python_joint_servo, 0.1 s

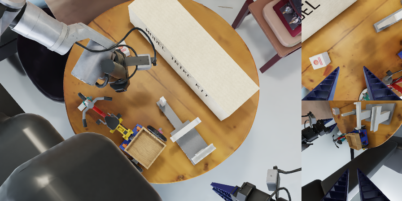R joints -61 -66 97 -70 18 -66 63, 250 -192 276, -23 78 -58, -14 -61 -78, 21. L joints -40 56 -81 -97 34 43 50, 293 221 111, 24 -13 -96, -56 -83 -3, 54. Camera 166 -33 1312, 11 12 -99, 74 -67 0
right.servo_j([-1.058, -1.152, 1.698, -1.226, 0.308, -1.152, 1.105])
right.gripper.move(0.021)
left.servo_j([-0.697, 0.984, -1.406, -1.685, 0.600, 0.743, 0.872])
left.gripper.move(0.054)

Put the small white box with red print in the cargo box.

left.servo_j([-0.682, 1.001, -1.394, -1.610, 0.639, 0.677, 0.873])
left.gripper.move(0.055)
